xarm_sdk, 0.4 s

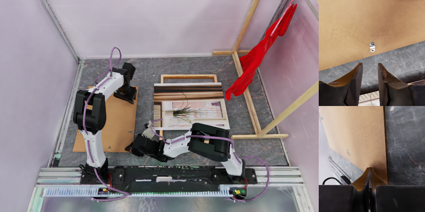R 135 197 15, 45 68 -58, -13 -59 -80, 0. L 392 190 52, 15 13 -98, 94 -33 10, 25. Camera -163 10 952, 50 3 -87, 0 -100 -3
right.set_servo_cartesian([135.2, 197.2, 15.0, -125.9, -10.4, -26.2])
right.set_gripper_position(0)
left.set_servo_cartesian([391.6, 189.6, 51.6, 174.4, -9.8, 71.6])
left.set_gripper_position(243)

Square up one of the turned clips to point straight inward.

right.set_servo_cartesian([135.0, 192.5, 7.3, -127.7, -11.3, -25.8])
left.set_servo_cartesian([400.0, 198.4, 39.4, 176.1, -11.4, 68.5])
left.set_gripper_position(256)
